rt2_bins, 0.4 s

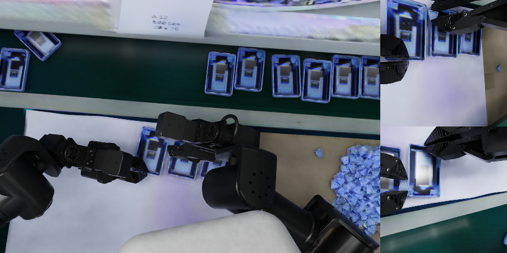R 303 70 49, 6 50 -87, 99 -12 0, 17. L 226 134 29, -8 -58 -81, -99 14 0, 2. Camera 185 18 953, 17 1 -98, 7 -100 0

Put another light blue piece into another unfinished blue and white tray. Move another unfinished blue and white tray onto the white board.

0 131 132 126 128 128 128 221 127 127 126 128 128 128 255
